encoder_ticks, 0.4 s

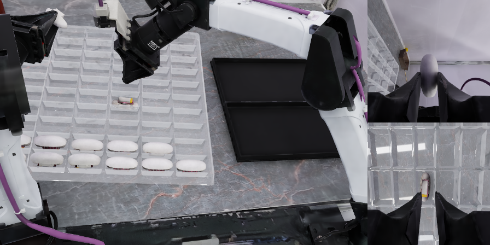R joints 47 135 121 -42 -24 -33, 351 144 103, 6 66 -75, 100 -6 2, 20. L joints 15 93 26 67 29 -90, 408 295 186, 97 -25 0, 0 0 100, 22. Camera -266 190 713, 61 -20 -77, -12 -98 16
2579,3579,3426,1569,1778,1676,20,2215,3107,2349,2806,2378,1027,22

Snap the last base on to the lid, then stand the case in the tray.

2590,3641,3500,1510,1815,1672,19,2223,3115,2351,2798,2381,1024,0
